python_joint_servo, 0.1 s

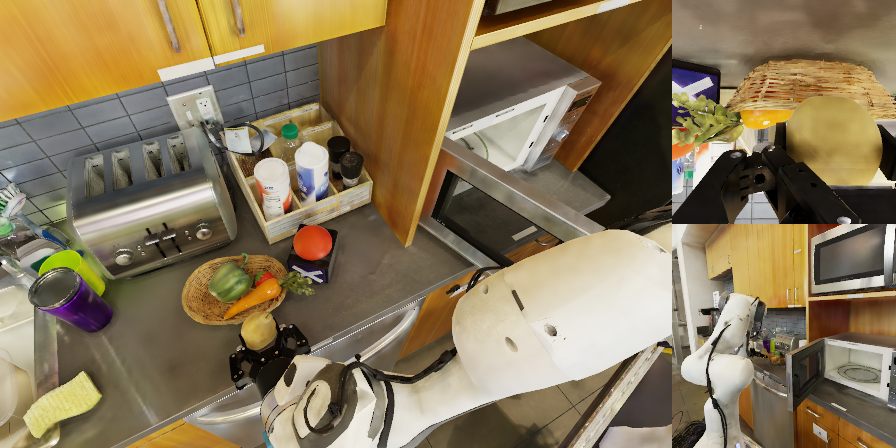R joints 21 37 29 -105 -107 119 130, 620 421 89, 89 -17 -43, 19 98 1, 62. Camera 337 463 769, 46 -38 -81, -64 -77 0
arm.servo_j([0.365, 0.653, 0.501, -1.835, -1.874, 2.074, 2.275])
arm.gripper.move(0.062)

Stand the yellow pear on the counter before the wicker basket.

arm.servo_j([0.411, 0.731, 0.481, -1.807, -1.939, 2.039, 2.323])
arm.gripper.move(0.022)
